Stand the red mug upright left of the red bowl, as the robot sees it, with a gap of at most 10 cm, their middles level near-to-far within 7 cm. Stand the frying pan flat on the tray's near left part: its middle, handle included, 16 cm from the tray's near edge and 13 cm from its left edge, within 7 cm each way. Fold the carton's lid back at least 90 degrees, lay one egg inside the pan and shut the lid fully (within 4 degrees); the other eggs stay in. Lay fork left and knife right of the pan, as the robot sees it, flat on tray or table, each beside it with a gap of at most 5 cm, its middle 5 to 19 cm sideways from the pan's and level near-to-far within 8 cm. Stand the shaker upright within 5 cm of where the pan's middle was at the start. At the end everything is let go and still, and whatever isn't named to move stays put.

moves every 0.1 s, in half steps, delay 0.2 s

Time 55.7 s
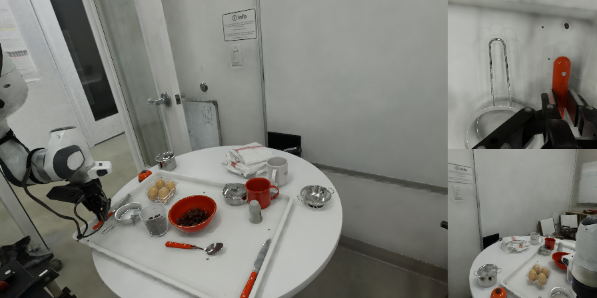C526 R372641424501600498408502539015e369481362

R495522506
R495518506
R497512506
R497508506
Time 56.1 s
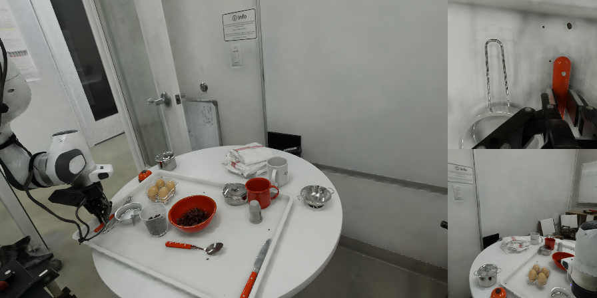C526 R372644424501600498408502539015e368483364

R497504506
R497502506
R497500506504502502514
R498502504504502502508
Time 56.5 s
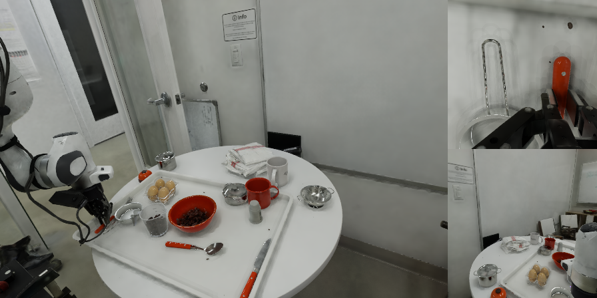C526 R372644424501600498408502539015e369484364

R498502502504500502508
hold
hold
hold
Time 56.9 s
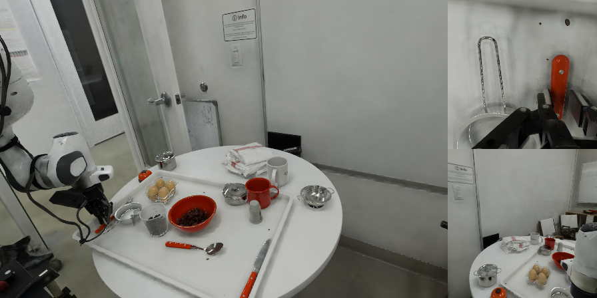C526 R371645425501600500408501540022e369485364

R500498496
R500498496
R500498496
R500498496
R500496498
R500496498
R500496500
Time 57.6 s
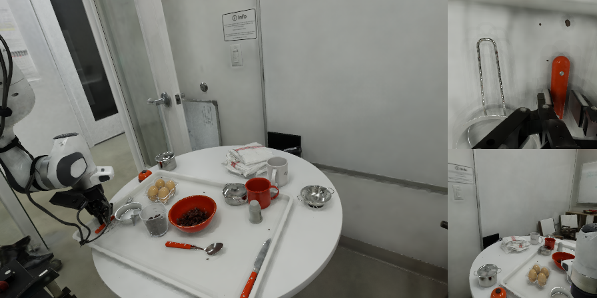C526 R371645425500600500408500539022e370485364

R500496500
R500496500
R500496500
R500496500
R500496500
R500496500
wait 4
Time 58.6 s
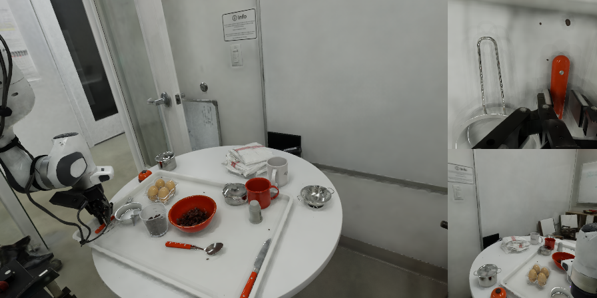C526 R371645425500600500408500539022e370484364

hold
R504474498
R506450501
R535420510511502495500
R565398515523502488500
R587406515530502485477
